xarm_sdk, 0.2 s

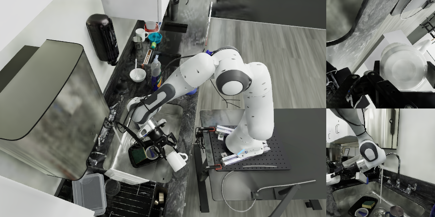R 415 119 128, -58 67 -46, -78 -31 54, 68. Camera 469 470 1081, -1 -56 -83, -100 2 0
arm.set_servo_cartesian([415.3, 119.1, 127.8, 130.5, 44.5, -107.8])
arm.set_gripper_position(653)

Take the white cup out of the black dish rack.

arm.set_servo_cartesian([405.3, 101.3, 109.6, 132.4, 58.6, -100.7])
arm.set_gripper_position(275)
